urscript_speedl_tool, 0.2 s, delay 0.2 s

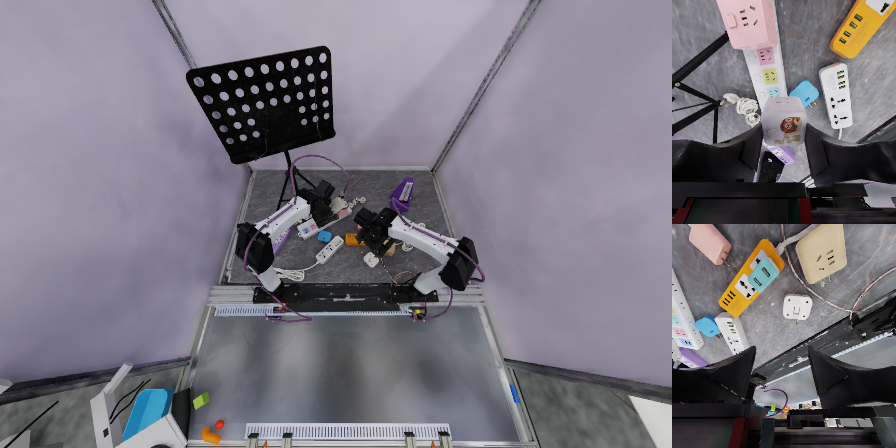R 136 803 324, 8 98 17, 73 6 -68, 84. L -74 795 463, 22 93 29, 41 18 -89, 58. Camera 941, -1 88 48, 100 1 0

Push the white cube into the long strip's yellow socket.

speedl(in_tool([-0.043, 0.023, 0.031, -0.03, 0.11, 0.05]), a=5) # right
rq_move(12) # right
speedl(in_tool([0.053, -0.085, 0.044, -0.05, 0.00, -0.20]), a=5) # left
rq_move(130) # left
